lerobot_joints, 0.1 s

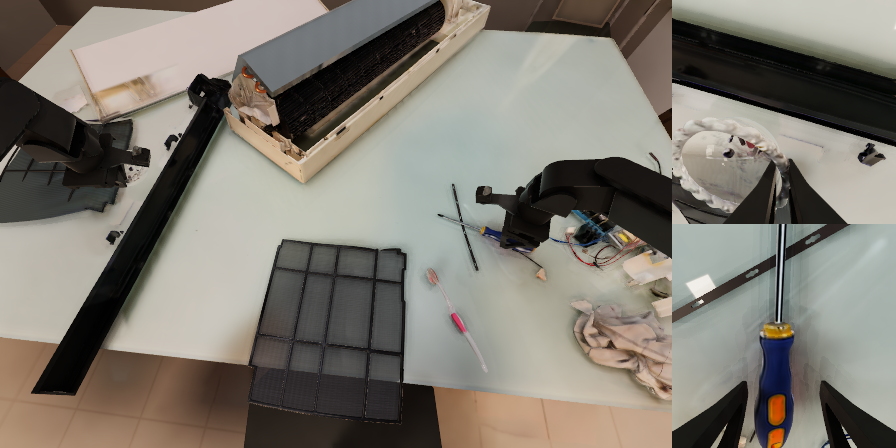R joints -37 47 56 -71 -40 44 61, 516 -339 25, 1 1 -100, 91 -41 1, 55. L joints 45 -48 -39 60 -18 -75 -16, 591 462 99, 20 4 -98, -98 -7 -20, 8. Torso joints 20. Base. Camera 216 27 582, 50 0 -87, 0 -100 0
{"right_j1.pos": -36.5, "right_j2.pos": 46.8, "right_j3.pos": 56.5, "right_j4.pos": -70.9, "right_j5.pos": -39.9, "right_j6.pos": 43.8, "right_j7.pos": 61.2, "right_grip.pos": 55, "left_j1.pos": 44.6, "left_j2.pos": -47.6, "left_j3.pos": -38.8, "left_j4.pos": 59.8, "left_j5.pos": -17.7, "left_j6.pos": -74.7, "left_j7.pos": -15.7, "left_grip.pos": 8, "t1.pos": 20.0, "forward.pos": 0.0, "left.pos": 0.0, "turn_left.pos": 0.0}

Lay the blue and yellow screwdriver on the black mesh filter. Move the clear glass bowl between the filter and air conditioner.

{"right_j1.pos": -36.3, "right_j2.pos": 46.8, "right_j3.pos": 56.5, "right_j4.pos": -70.9, "right_j5.pos": -39.8, "right_j6.pos": 43.8, "right_j7.pos": 61.2, "right_grip.pos": 56, "left_j1.pos": 44.6, "left_j2.pos": -47.6, "left_j3.pos": -38.8, "left_j4.pos": 59.8, "left_j5.pos": -17.7, "left_j6.pos": -74.7, "left_j7.pos": -15.7, "left_grip.pos": 0, "t1.pos": 20.0, "forward.pos": -0.1, "left.pos": 0.0, "turn_left.pos": 0.0}
